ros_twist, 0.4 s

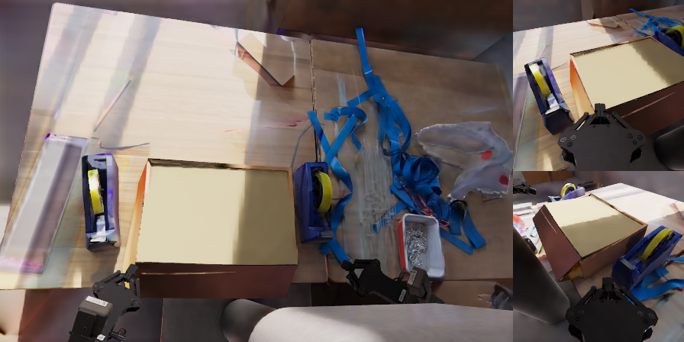R 145 -177 126, 53 77 -37, 82 -57 -1, 0. L 138 284 148, 85 -35 -40, -39 -92 -1, 0. Camera 121 195 856, 31 -21 -93, -1 -98 22

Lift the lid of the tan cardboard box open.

right_twist: {linear: {x: -0.127, y: 0.128, z: -0.060}, angular: {x: 0.10, y: -0.09, z: 0.36}}
right_gripper: {position: 0.000}
left_twist: {linear: {x: -0.166, y: -0.023, z: -0.172}, angular: {x: -0.06, y: -0.12, z: -0.09}}
left_gripper: {position: 0.000}
